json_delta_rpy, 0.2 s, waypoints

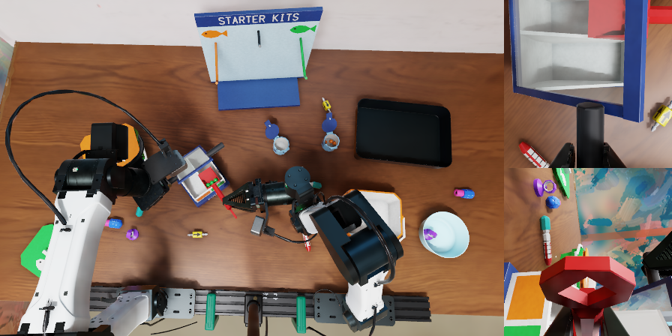R 254 73 106, -16 99 -7, 10 8 99, 13. L 278 215 174, 16 -29 -94, -78 -62 6, 13. Camera 145 6 874, 25 1 -97, 3 -100 0

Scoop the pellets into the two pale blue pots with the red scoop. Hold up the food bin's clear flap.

{"right": {"position": {"x": -6.8, "y": -11.9, "z": 16.5}, "rotation": {"roll": 1.0, "pitch": -1.9, "yaw": -0.2}, "grip": 0.00}, "left": {"grip": 0.09}}
